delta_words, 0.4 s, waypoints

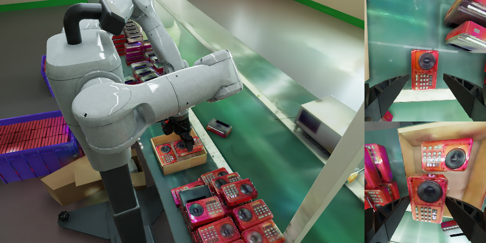R 27 783 730, 18 98 -9, -33 15 93, 73. L -41 814 1000, -7 99 12, -44 -14 89, 89. Camera 878, 0 67 75, 100 0 0

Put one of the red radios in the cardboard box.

R right 6 down 17 tipaway 0 close 41 L right 0 open 1
